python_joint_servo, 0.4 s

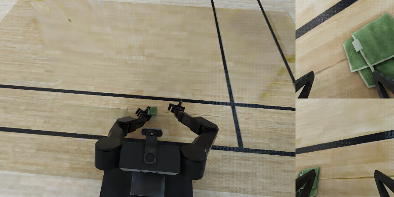R joints -44 30 86 -64 -101 -25 -8, 551 -198 151, 76 14 -63, -5 -96 -27, 99. L joints 38 -2 -97 32 65 30 -6, 510 84 34, 70 0 -71, -34 -88 -33, 99. Camera -117 9 1459, 48 3 -88, 9 -100 1
right.servo_j([-0.777, 0.523, 1.503, -1.118, -1.767, -0.432, -0.140])
right.gripper.move(0.099)
left.servo_j([0.660, -0.036, -1.688, 0.556, 1.131, 0.530, -0.101])
left.gripper.move(0.099)

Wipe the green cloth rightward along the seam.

left.servo_j([0.648, -0.019, -1.681, 0.581, 1.141, 0.532, -0.104])
